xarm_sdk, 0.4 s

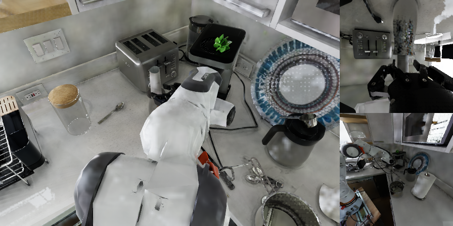R 703 224 186, 36 89 -28, -93 38 0, 66. Camera 92 -54 802, 62 23 -75, 35 -94 0
arm.set_servo_cartesian([702.9, 223.8, 186.4, -179.3, 73.7, -111.6])
arm.set_gripper_position(640)

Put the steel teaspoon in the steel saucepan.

arm.set_servo_cartesian([700.4, 222.3, 187.8, -179.4, 73.6, -111.7])
arm.set_gripper_position(643)
